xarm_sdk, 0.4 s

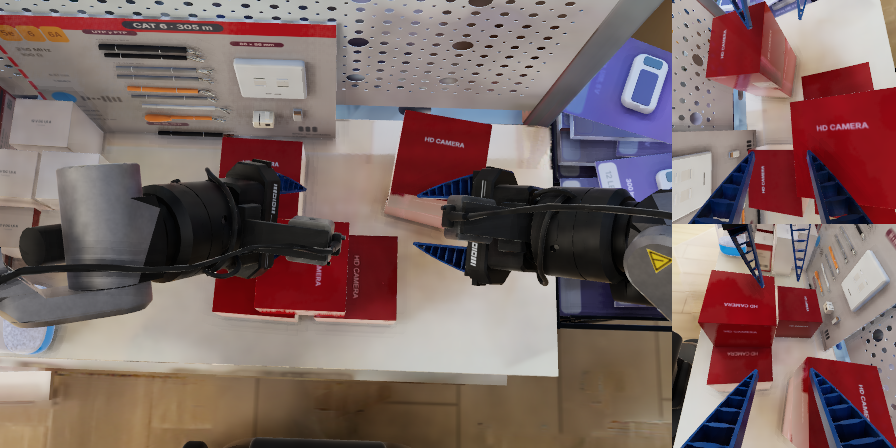R 360 -107 213, 16 73 -67, 98 -5 18, 51. L 365 47 207, 28 -52 -80, -93 5 -36, 51. Camera 198 -8 994, 19 1 -98, 4 -100 0
right.set_servo_cartesian([360.1, -107.1, 213.5, 164.6, -46.1, 98.2])
right.set_gripper_position(429)
left.set_servo_cartesian([364.7, 46.6, 207.4, -155.8, -28.0, -105.1])
left.set_gripper_position(427)

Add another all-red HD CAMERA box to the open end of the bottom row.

right.set_servo_cartesian([371.5, -123.1, 209.1, 164.9, -48.7, 97.2])
right.set_gripper_position(422)
left.set_servo_cartesian([380.0, 28.7, 208.3, -157.7, -25.5, -104.5])
left.set_gripper_position(418)
